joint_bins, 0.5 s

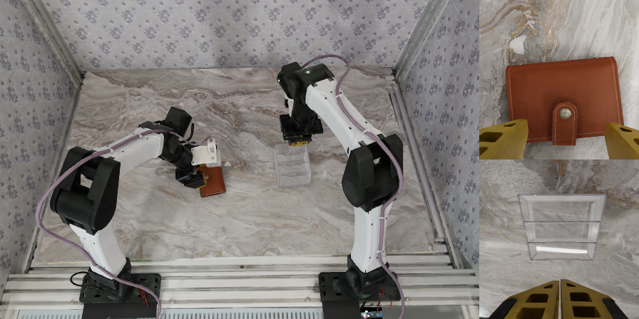R joints 22 115 108 -83 0 17, 353 -160 152, -1 -1 -100, 9 -100 1, 0. L joints -24 104 66 -39 24 59, 311 107 58, 3 -44 -90, -100 -10 1, 52. Camera -166 -7 970, 50 0 -87, 0 -100 -1

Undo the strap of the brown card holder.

128 128 128 128 128 128 0 126 135 120 144 128 126 141
